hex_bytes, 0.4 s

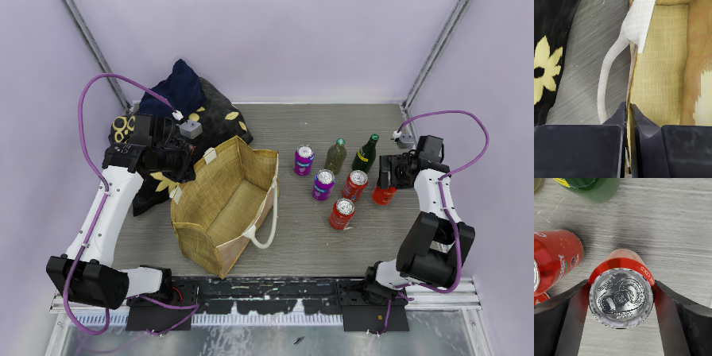R 388 864 496, -8 82 56, 100 4 9, 66. L -211 738 449, 43 79 45, 83 -14 -54, 4. Camera 971, 0 86 51, 100 0 0

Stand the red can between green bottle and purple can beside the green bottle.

7997F98887FB7FA801BA38037FB80580A7FC7FBFFF
